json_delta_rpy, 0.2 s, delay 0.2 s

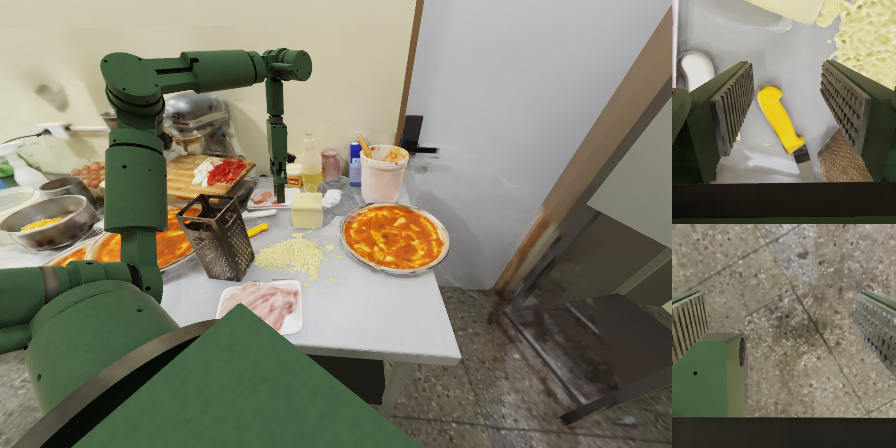R 371 -435 -85, 30 -1 -95, 1 -100 1, 85. L 508 542 131, -14 2 -99, -55 -83 6, 44. Base. Head 35 38. Camera 99 34 504, 64 45 -62, 57 -82 -1

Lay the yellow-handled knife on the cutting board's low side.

{"left": {"position": {"x": -6.4, "y": 7.6, "z": -9.3}, "rotation": {"roll": 0.9, "pitch": 1.4, "yaw": 3.0}, "grip": 0.54}}
